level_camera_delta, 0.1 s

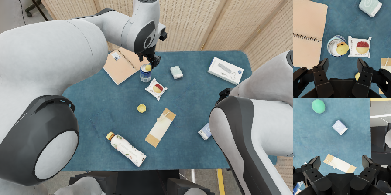R 262 532 144, 1 100 1, -10 1 -100, 85. L 12 645 445, 2 100 -2, 78 -3 -62, 60. Camera 840, 2 93 38, 100 -2 0

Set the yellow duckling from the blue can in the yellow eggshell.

L503510511501496503501
